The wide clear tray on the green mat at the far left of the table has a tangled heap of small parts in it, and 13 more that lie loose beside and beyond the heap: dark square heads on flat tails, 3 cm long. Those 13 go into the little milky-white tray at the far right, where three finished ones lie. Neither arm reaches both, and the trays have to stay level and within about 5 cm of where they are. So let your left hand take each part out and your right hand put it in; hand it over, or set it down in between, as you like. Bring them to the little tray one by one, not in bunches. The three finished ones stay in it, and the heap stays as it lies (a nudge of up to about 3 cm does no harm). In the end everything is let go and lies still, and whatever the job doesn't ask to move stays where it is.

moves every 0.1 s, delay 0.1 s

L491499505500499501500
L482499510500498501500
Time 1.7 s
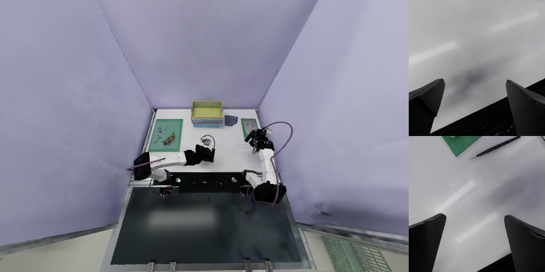C559 R595701351531576557579513441085 L508711333541566563591477465085

L470498516501496502500
L462494520502496502500
L461490521502496501500
L461490521502497501500
L461493520502497502500
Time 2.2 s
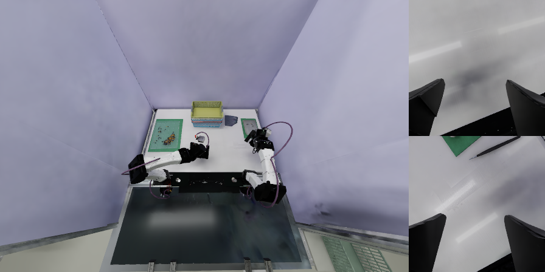C559 R595701351531576557579513441085 L496711340535567566594479472085

L461496519502498503500
L461496518501498504500
L461496519501498504500
L462496519501498503500
L462497518501499503500
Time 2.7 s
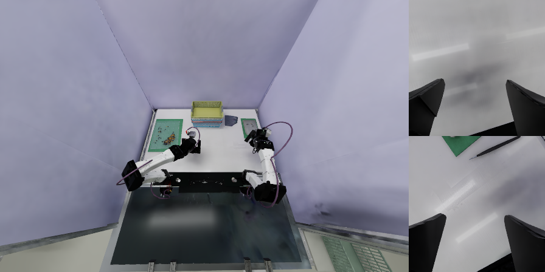C559 R595701351531576557579513441085 L480710349527567569596482480085

L463498518501499503500
L464497518502500503500
L464497518502500503500
L464497519502500503500
L465495520502500502500
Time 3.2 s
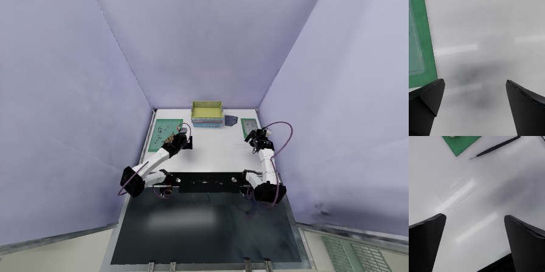C559 R595701351531576557579513441085 L463710357518568571598486488085

L466495521502500502500
L467495522503500502500
L469494524503501502500
L469493526504501502500
L469491529505501502500
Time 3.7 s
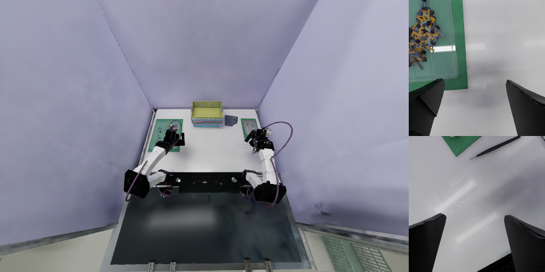C559 R595701351531576557579513441085 L447712364510571570599490496085

L469486532507500502500
L469482535508500502500
L468478538509500502500
L467477539510500502500
L466478539510500503500
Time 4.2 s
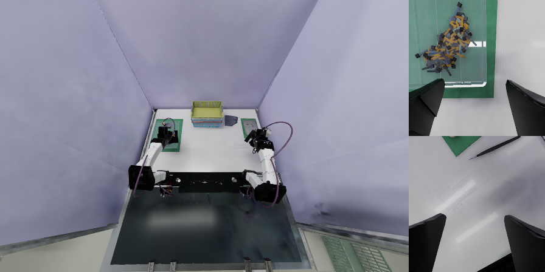C559 R595701351531576557579513441085 L431715370503573568600493503085

L466479538509500503500
L465479538509500503500
L464479539509499503500
L465479538509499504500
L466479537509499504500
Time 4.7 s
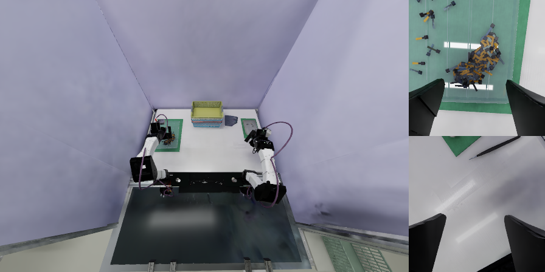C559 R595701351531576557579513441085 L417714379497573568599495509085

L470479534509500504500
L473479531508500503500
L477480528508501503500
L480480527508501503500
L484482524508501503500
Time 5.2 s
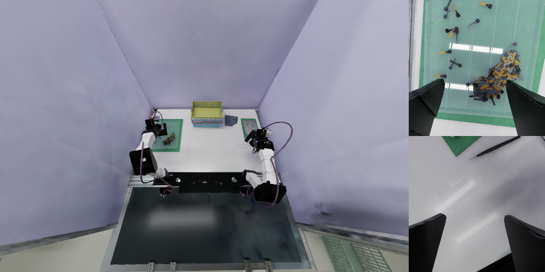C559 R595701351531576557579513441085 L406714386493573568599498513085

L486482523508501503500
L487481522508501503500
L487480521508501502500
L487480521508501502500
L488480521508501502500
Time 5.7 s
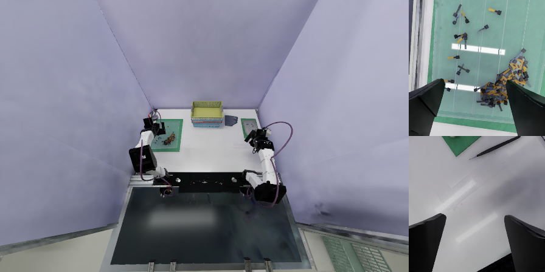C559 R595701351531576557579513441085 L402714388491572568599499514085

L489481520507501502500
L489482520507501502500
L491482518507501502500
L493483516507501502500
L496483515507502502500
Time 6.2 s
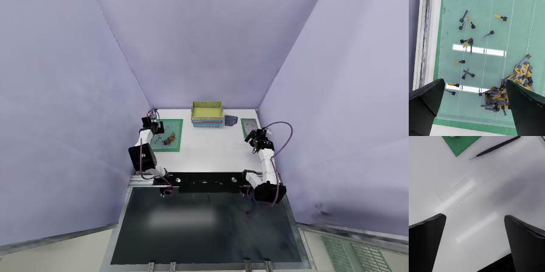C559 R595701351531576557579513441085 L399714390490572568599499516085

L496482515507502502500
L496483515507502502500
L496482515507502502500
L497484514507501502500
L497489510505501501500
L499495505
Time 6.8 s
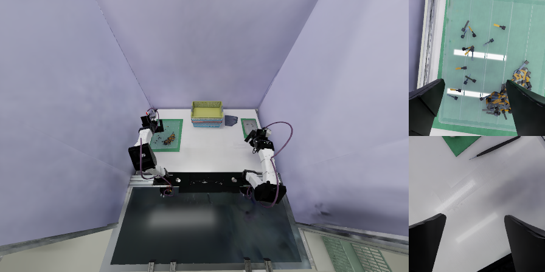C559 R595701351531576557579513441085 L398710393489569572599500514085

hold
hold
hold
hold
L502506504496507500486
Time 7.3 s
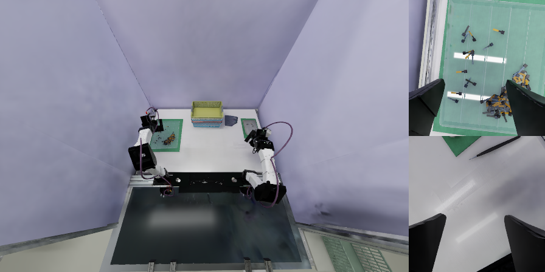C559 R595701351531576557579513441085 L398709394490567573599500514085

L504511508493514500486
L505516511490521500476
L508521507486525499485
L511523503485527500476
L514522502484528500485
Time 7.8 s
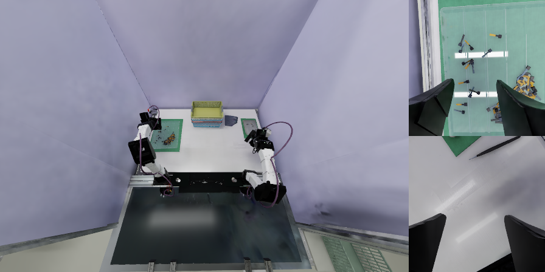C559 R595701351531576557579513441085 L397712401501571570600502496056

L515522499484528501476
L516523498484528501485
L516524496483528501486
L516524495483528502495
L518523495483529502500
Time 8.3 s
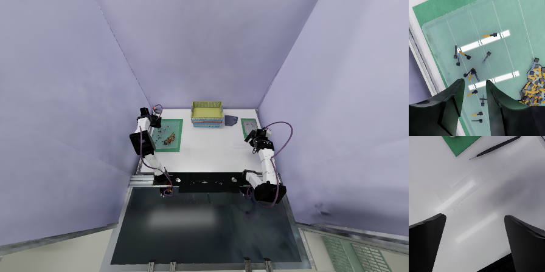C559 R595701351531576557579513441085 L397718408517580558594505466028

L520523494483530503500
L522522493483529503500
L521521491483528503500
L520519488484524503500
L517517486485522503500
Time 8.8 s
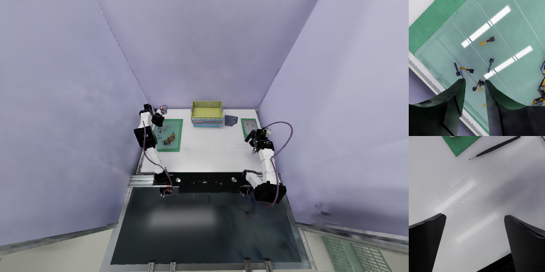C559 R595701351531576557579513441085 L399724415525587542578506438026

L515515483486518503500
L513513484487516503500
L512513484487514503500
L511513484488513503500
L511514484488511503500
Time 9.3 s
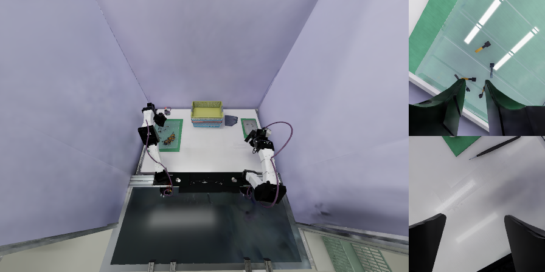C559 R595701351531576557579513441085 L401727417528591531565506424026

L511514483488510503500
L509510483489507502500
L509508482490505501500
L508506481490503500500
L508505482491502499500
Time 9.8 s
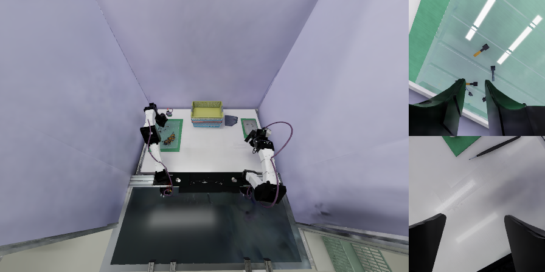C559 R595701351531576557579513441085 L402730418527593526558506418026

L508504483492502499500
L508505483492501499500
L508505484492501499500
L507505487493501499500
L505504490495501500500
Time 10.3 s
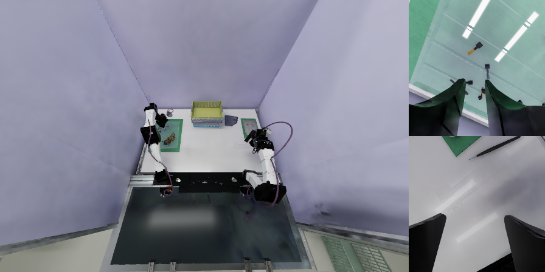C559 R595701351531576557579513441085 L403730415528594522556502418026

L502503494
L499502498
L499502499
hold
hold
hold
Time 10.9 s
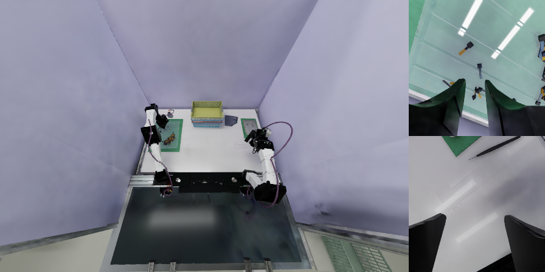C559 R595701351531576557579513441085 L404731413528594518556499417026

hold
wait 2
L502504501
L505508501
L508511502
L509505506504499500500
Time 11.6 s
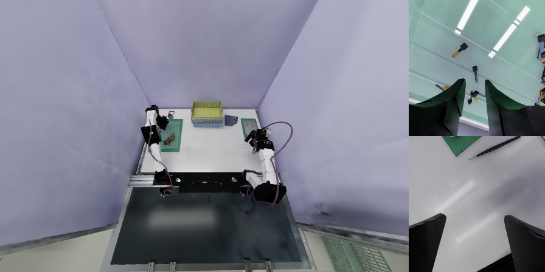C559 R595701351531576557579513441085 L405735411529595514556496417026

L507497510506499501500
L505493511506499501500
L504495511506499500500
L505496510505499500500
L505498509505499500500
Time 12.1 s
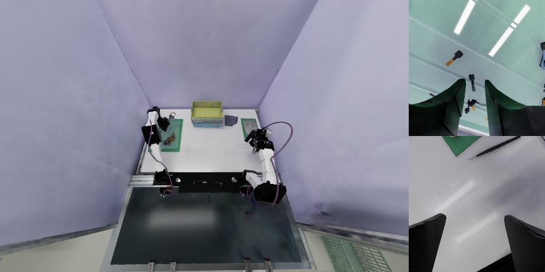C559 R595701351531576557579513441085 L406738411528595514555496417026

L505500509504499500500
L505503509504499499500
L505505508504499499500
L506505508503500499500
L506504507503500499500
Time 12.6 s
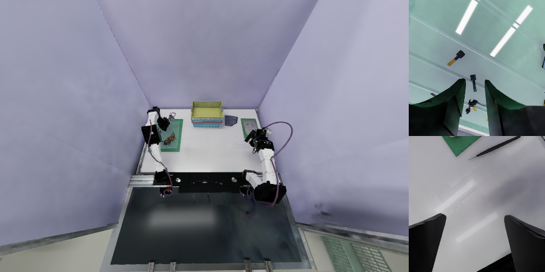C559 R595701351531576557579513441085 L405738411527595516556498417026

L506504507
L506504507
L506504507
L506504507
L506504507
L506504507
L506504507
L506504507
L506504507
L506504507
L506504507
L506496507
L506488507
L506481507
L506474507
L504477505
L503484501
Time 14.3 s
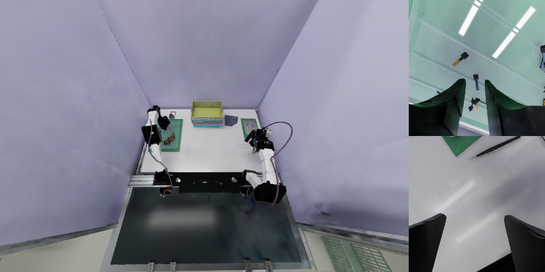C559 R595701351531576557579513441085 L406735413527595519555501417026

L502492498
L502494498
L502494500
L501493501
L501494501
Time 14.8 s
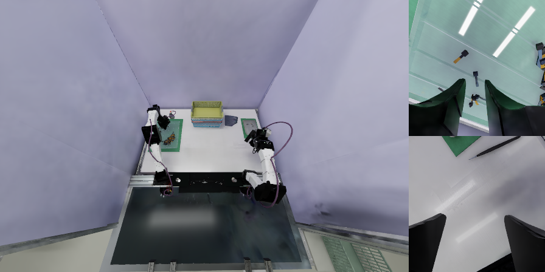C559 R595701351531576557579513441085 L406733413527595518555500417026

L501496501
hold
hold
hold
hold
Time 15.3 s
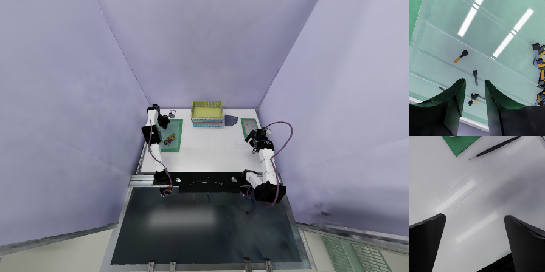C559 R595701351531576557579513441085 L407732413528594518556499417026

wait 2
L499506501
L499510501
L499512501
L500515500
L500517499
L501515499
L500513500
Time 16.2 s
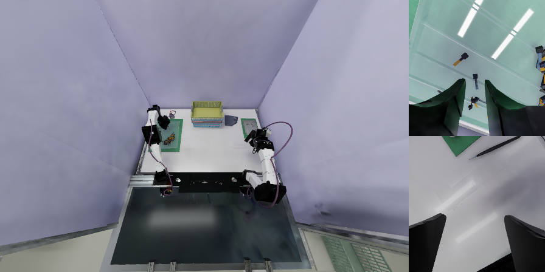C559 R595701351531576557579513441085 L407734413528594518556499417026

L500513501
L500514500
L500515499
L501514498
L501511498
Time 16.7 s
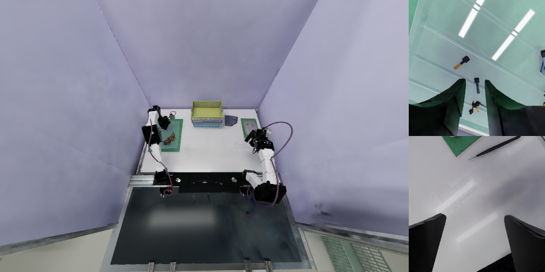C559 R595701351531576557579513441085 L407737414528594519556500417026

L500508499
L501508499
L501508498
L501508498
L501506498
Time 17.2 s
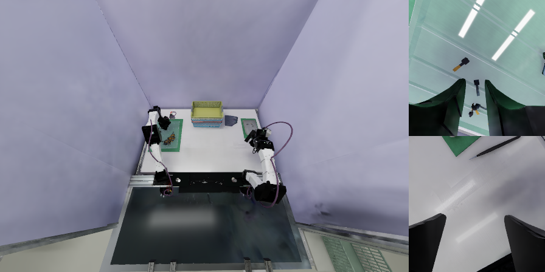C559 R595701351531576557579513441085 L407738414528594519556500417026

L500504499
L500504499
L500504499
L500504499
L500504499
L500504499
L500504499
L500504499
L500503499
L500504499
L500503499500500500480
L500504499500500500480
L501503497499500500488
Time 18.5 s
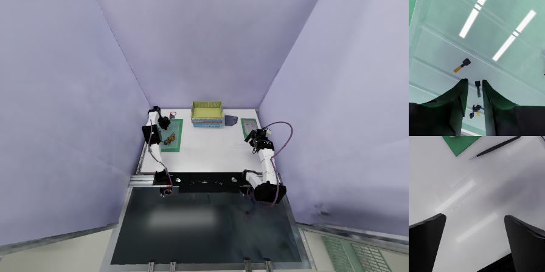C559 R595701351531576557579513441085 L407738414528594520556501417013

L501502495
L501502495
L501502495
L501496495497500500505
L501490495
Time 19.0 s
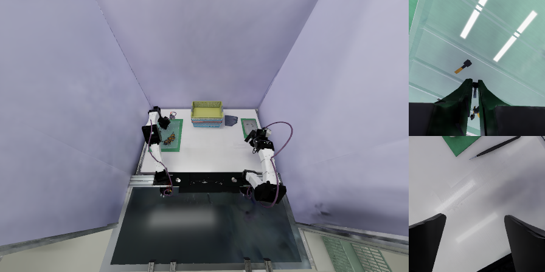C559 R595701351531576557579513441085 L407739415528594521556502417007

L501485495
L501480497
L500481500
L500483503
L500487503
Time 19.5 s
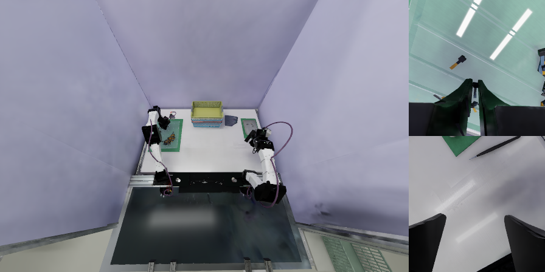C559 R595701351531576557579513441085 L407737413528594517556498417007

L499489503
L499488505
L499489506
L499490505
L500494502
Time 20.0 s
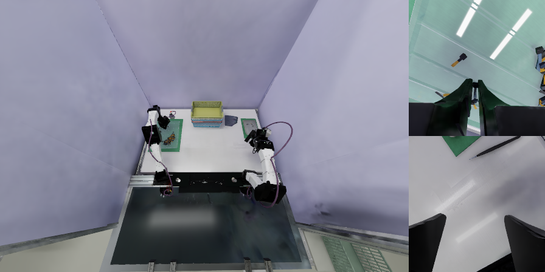C559 R595701351531576557579513441085 L407735413528594518556499417007

hold
hold
hold
hold
hold
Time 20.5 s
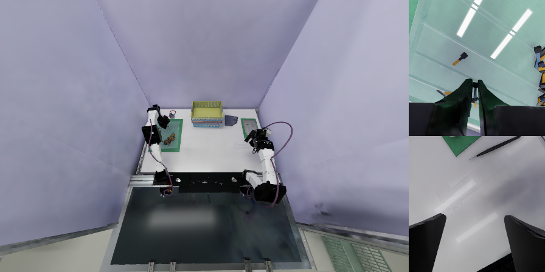C559 R595701351531576557579513441085 L407734413528594518556499417007

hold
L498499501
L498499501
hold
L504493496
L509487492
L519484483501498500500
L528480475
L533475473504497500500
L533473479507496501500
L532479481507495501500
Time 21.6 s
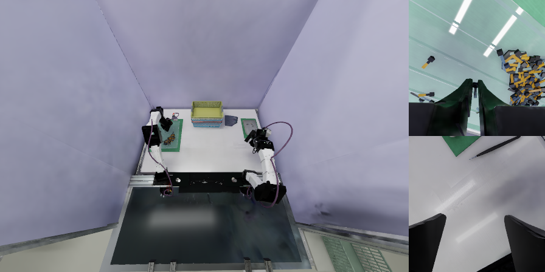C559 R595701351531576557579513441085 L416732404528595513557494418006

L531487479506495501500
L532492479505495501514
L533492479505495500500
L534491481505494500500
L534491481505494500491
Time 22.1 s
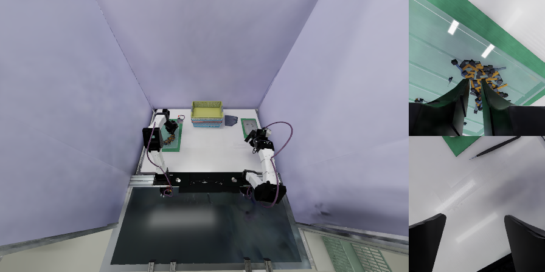C559 R595701351531576557579513441085 L430729393527595515559496419015

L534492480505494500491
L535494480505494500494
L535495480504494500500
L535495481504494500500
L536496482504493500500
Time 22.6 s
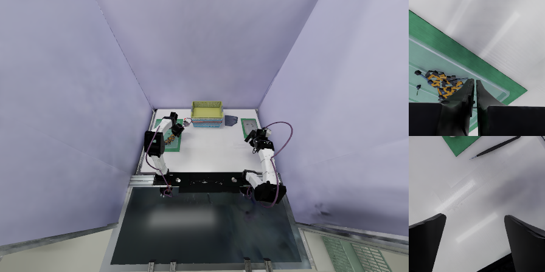C559 R595701351531576557579513441085 L445728384526595517562497421002

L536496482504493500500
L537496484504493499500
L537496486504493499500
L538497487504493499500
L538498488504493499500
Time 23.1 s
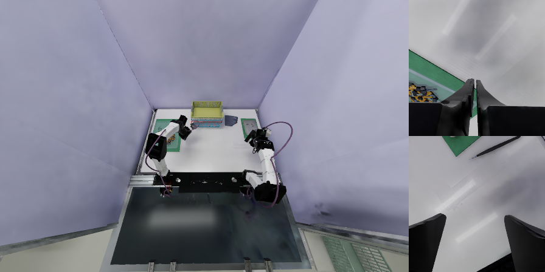C559 R595701351531576557579513441085 L461727376525595518564498423002

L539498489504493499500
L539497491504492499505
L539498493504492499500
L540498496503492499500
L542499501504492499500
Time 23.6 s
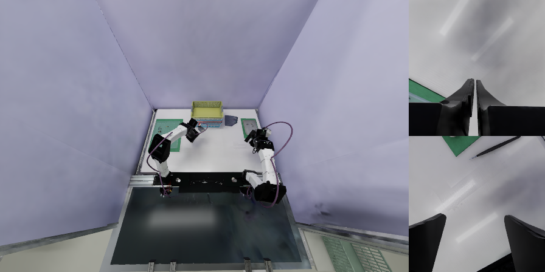C559 R595701351531576557579513441085 L477727369523595520567499426002

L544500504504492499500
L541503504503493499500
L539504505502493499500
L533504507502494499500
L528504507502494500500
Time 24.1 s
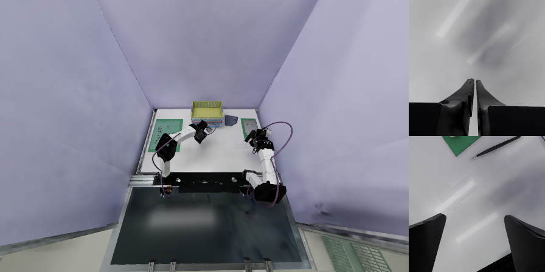C559 R595701351531576557579513441085 L494728368523595522570499429002

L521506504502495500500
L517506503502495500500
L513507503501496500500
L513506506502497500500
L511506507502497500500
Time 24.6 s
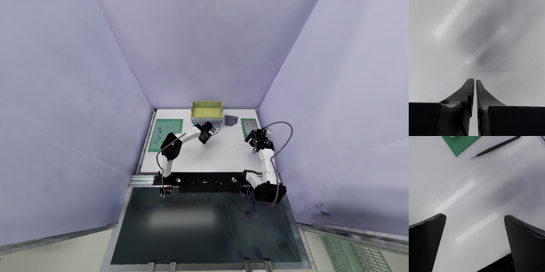C559 R595701351531576557579513441085 L502730368522595523573499432002

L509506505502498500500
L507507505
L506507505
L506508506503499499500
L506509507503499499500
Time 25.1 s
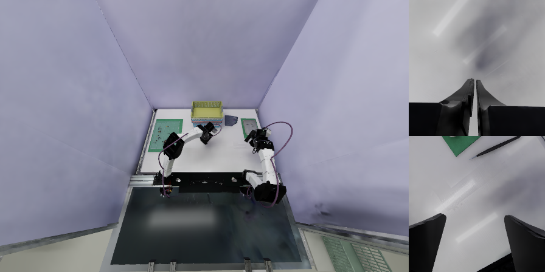C559 R595701351531576557579513441085 L504732368521595522574499433002

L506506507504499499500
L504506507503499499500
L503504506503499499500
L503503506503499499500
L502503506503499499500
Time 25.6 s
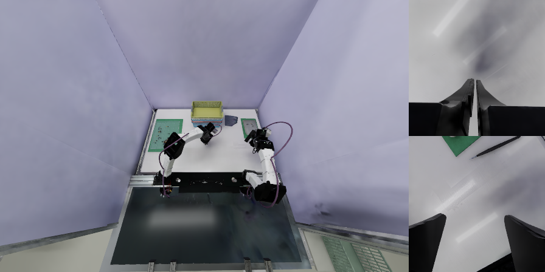C559 R595701351531576557579513441085 L505734368521595522574499433002

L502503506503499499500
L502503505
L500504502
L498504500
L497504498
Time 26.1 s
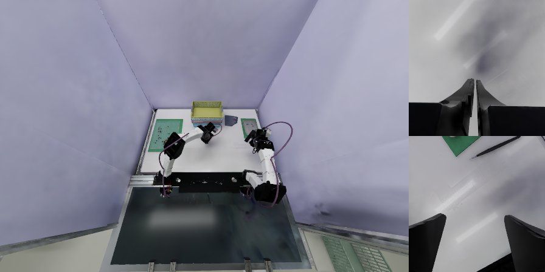C559 R595701351531576557579513441085 L506733370523594526575500433002

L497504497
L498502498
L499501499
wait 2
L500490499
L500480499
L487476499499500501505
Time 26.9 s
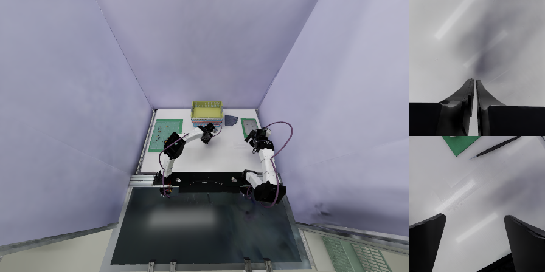C559 R595701351531576557579513441085 L506734369522594525575500434002

L475471499499500501505
L463473500499500501506
L454473500500500500506
L449477500499501500506
L450483500
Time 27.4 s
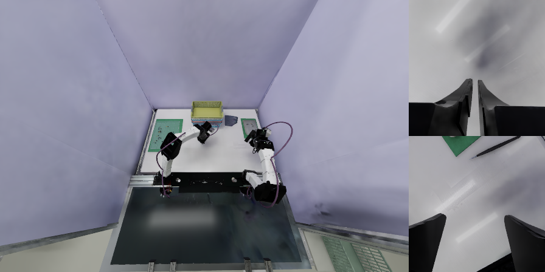C559 R595701351531576557579513441085 L496731369518596524576502435007

L453486501498503500505
L454488501498504500500
L456487504498504500505
L455487504498504500500
L455487505498504500505
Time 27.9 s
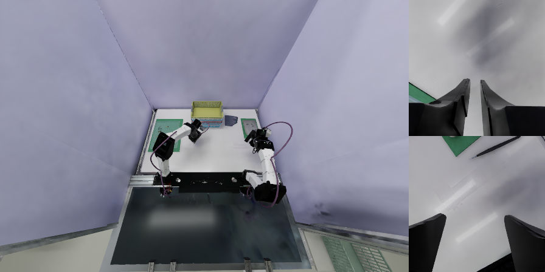C559 R595701351531576557579513441085 L477730372514597521577502437014

L455487505498504499500
L456487506498504499505
L457487507498504499500
L458488509498505500500
L460488511498505500500
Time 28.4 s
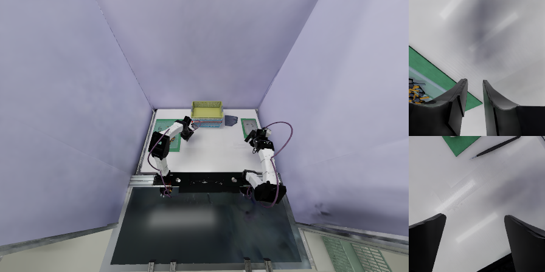C559 R595701351531576557579513441085 L459730376512598519578502438020

L461488515498505499500
L463488520498504499500
L463491522497504499500
L463493521496504500500
L464493520496505499500
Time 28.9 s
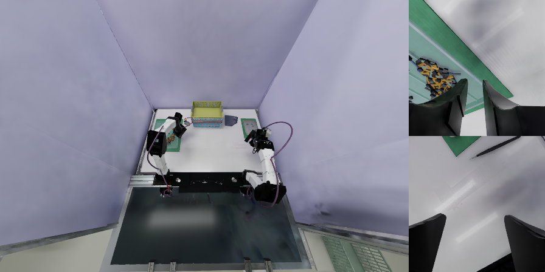C559 R595701351531576557579513441085 L443729384510598517578503438020

L464492520496504499500
L466492519497504499500
L468492518496504499500
L473493515496504499500
L477493513496504499500
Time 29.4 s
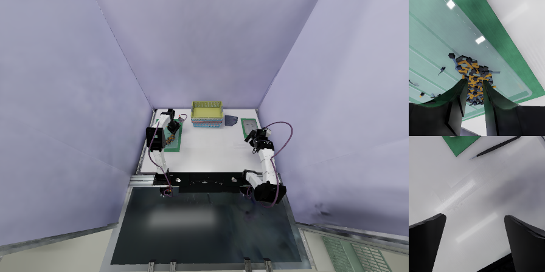C559 R595701351531576557579513441085 L429729394508599514578503438020

L481494509497503499500
L484494506497503498500
L486495505497503498500
L488496504498502498500
L490497503498502498500
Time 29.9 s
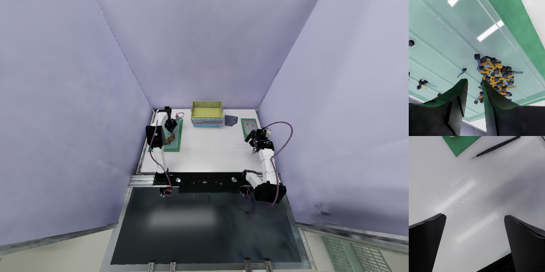C559 R595701351531576557579513441085 L422730399507599512577502437020

L492497501498502498500
L493497502
L494498503
L495500501
L495501502
